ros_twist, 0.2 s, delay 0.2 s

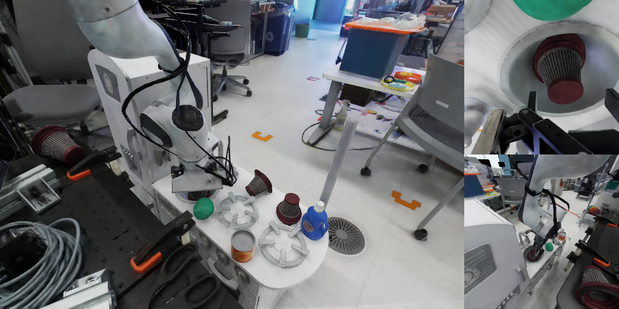R 582 165 39, 24 32 -92, -81 59 0, 77. Camera 232 -334 595, 59 56 -59, 70 -71 3

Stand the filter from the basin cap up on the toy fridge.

twist: {linear: {x: -0.005, y: -0.003, z: -0.003}, angular: {x: 0.01, y: 0.00, z: -0.02}}
gripper: {position: 0.061}
